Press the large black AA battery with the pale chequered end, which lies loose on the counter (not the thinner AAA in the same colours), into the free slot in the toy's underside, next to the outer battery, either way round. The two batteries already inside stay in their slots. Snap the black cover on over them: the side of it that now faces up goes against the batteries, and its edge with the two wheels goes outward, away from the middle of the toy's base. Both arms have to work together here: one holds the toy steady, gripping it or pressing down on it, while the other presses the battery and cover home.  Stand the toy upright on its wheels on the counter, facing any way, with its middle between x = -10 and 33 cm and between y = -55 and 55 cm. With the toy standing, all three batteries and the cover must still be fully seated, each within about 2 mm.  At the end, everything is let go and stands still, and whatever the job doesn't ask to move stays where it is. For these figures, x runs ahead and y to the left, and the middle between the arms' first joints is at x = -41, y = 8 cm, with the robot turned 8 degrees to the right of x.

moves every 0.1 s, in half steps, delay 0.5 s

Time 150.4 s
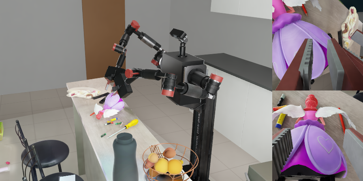C520 R453673707466582454420500560047e488587807 L464671691443563552468424556015e547616594

R489562466503500497500 L547462411512496509515
R492544482 L537468426509496505515
R497528490 L529476442508496503510
R499514496 L522484463505498504507
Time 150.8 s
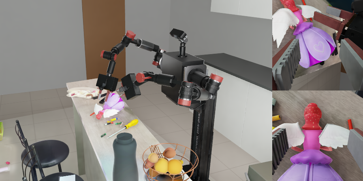C520 R443685689474590466419500559055e482603783 L475663669438555555473418550040e565620572

L513490475
L507494488
L501498496
hold
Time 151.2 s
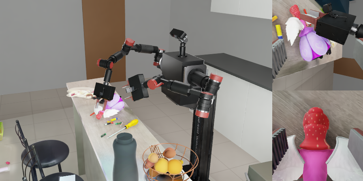C520 R441696683477592469419500559056e482615772 L483656653434548557476414544063e583628560

hold
R499508497
R495516496
R493530491501502498500
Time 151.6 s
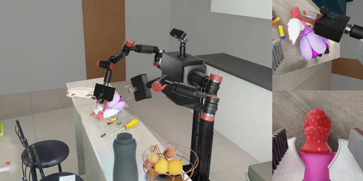C520 R441697683477592468419500559056e482616771 L487653648433546558477412542070e590631558

R492540487
R492542487
R492538487500502500500
R495526490
R498518493
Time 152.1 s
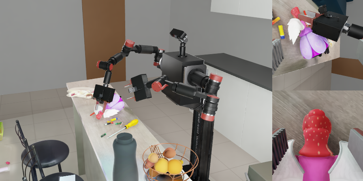C520 R441699682477592468419500559056e482617770 L487653648433546558477412542070e590631558

R499508497500500500495
R502502501500500500495
R500500500500500500489
R500500500500500500489
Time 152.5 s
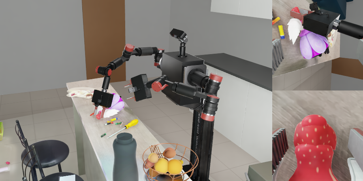C520 R438708679477592469420500561056e483624766 L487653648433546558477412543070e590631558

R500500500500500500489
R500500500500500500489
R501500498500500500489
R500500500500500500489
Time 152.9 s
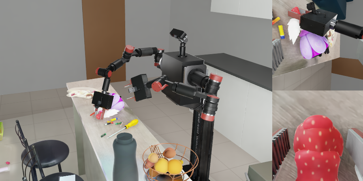C520 R439710678477592469420500560052e484626764 L487653648433546558477412543070e590631558

R500500500500500500495
R500500500500500500495
R500500500500500500495
R500500500500500500505
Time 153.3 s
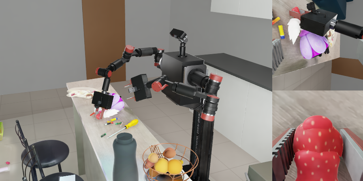C520 R438710678477592469420500560038e484626764 L487653648433546558477412543070e590631558

hold
hold
R499490502
R501480503497500501500
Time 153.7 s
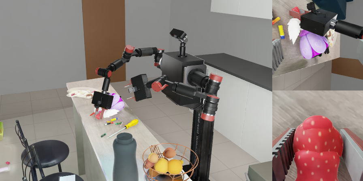C520 R438710678477592469420500560038e484626764 L487653648433546558477412543070e590631558

R506456506494500504500
R505436510492500505500
R507426515488500509500
R513422522487500512500
R514420526484500515500
R516424527480500514500
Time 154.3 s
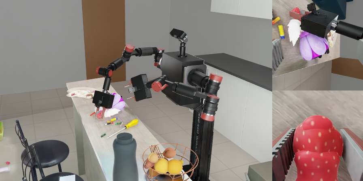C520 R440707678477592468420500559038e483623766 L487653648433546558477412543070e590631558

R518432526477500517500
R516434527475500521500
R518440528475498523500
R516442527472498524500
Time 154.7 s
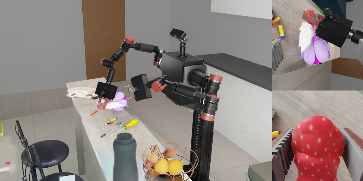C520 R443692682471587460420501560038e481609778 L487653648433546558477412543070e590631558

R513454524475498523500e557432512
R509472512484498515500e530468506
R512468509482496521500
R510462512470498525500
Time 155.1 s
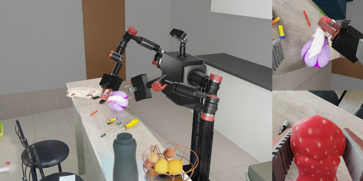C520 R447677687459573445420501561038e485593791 L487653648433546558477412543070e590631558

R507458511464498530500
R507466511462500529500
R507472509464500530500
R504482508465500526500
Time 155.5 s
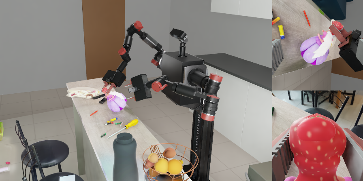C520 R448669692451558435420500561038e493582796 L487653648433546558477412543070e590631558

R504486506465500526500
R503494503473500522500
R502500501477500517500
R502500501485500512500
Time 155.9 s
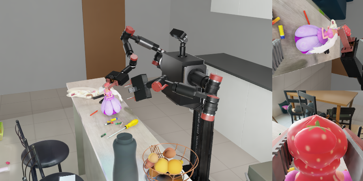C520 R451661694442525423420500560038e479599805 L487653648433546558477412543070e590631558

R504502501491500507500
R502498501494500504500
hold
hold
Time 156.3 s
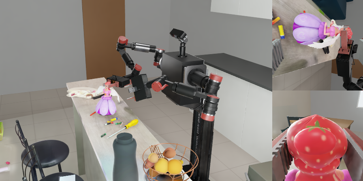C520 R451659695439496421420500561038e471617805 L487653648433546558477412543070e590631558

hold
R500502500506500494500
R500506500514500490500
R500508500515500488500
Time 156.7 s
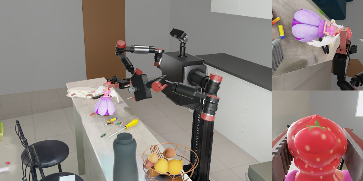C520 R451659696440488421421500561038e470623803 L487653648433546558477412543070e590631558

R500512500515500488500
R500512500509500493500
R500512500503500497500
R500512500
R500510500
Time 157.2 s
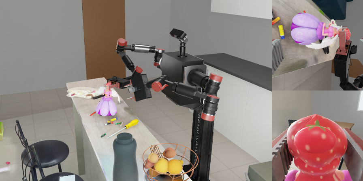C520 R452660695440497420420500560038e471619803 L487653648433546558477412543070e590631558

R500506500
hold
hold
hold
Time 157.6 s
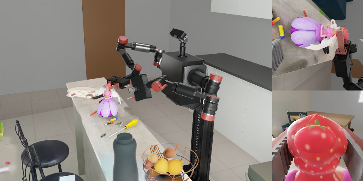C520 R452662695440503420420501560038e472616804 L487653648433546558477412543070e590631558

R500502500502498501516
R500500500502500501516
R500500500500500500509
hold
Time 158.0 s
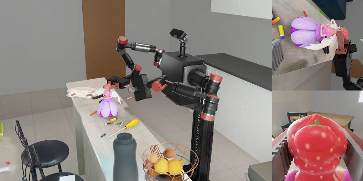C520 R452662695440503420420501560038e471616804 L487653648433546558477412543070e590631558

hold
hold
R507498509
R514496520
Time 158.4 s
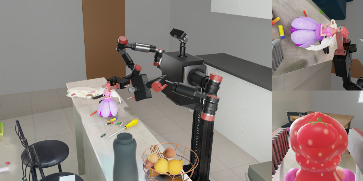C520 R452663695440503420420500560054e471616804 L487653648433546558477412543070e590631558

R527490537500500500506
R539482552500500500506
R537480551
R533480544
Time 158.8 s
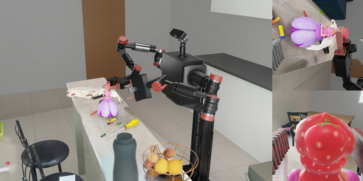C520 R452663695440503420420500560054e471616805 L487653648433546558477412543070e590631558

R521486529
R512490519
R505494510
R501498503
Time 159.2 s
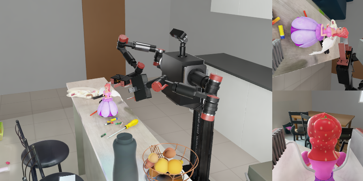C520 R459660704441504420420500559060e472613809 L487653648433546558477412543070e590631558

hold
hold
hold
hold
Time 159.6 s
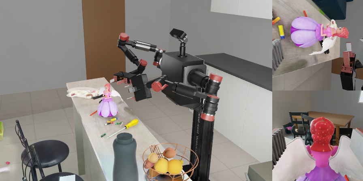C520 R463658709441504420420500560060e473611812 L487653648433546558477412543070e590631558

hold
hold
hold
hold
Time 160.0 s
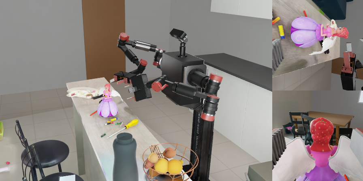C520 R463657710440504420420500560060e473611813 L487653648433546558477412543070e590631558

hold
hold
hold
hold
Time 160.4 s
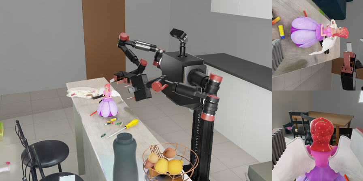C520 R463657710440504420420500560060e473611813 L487653648433546558477412543070e590631558

done
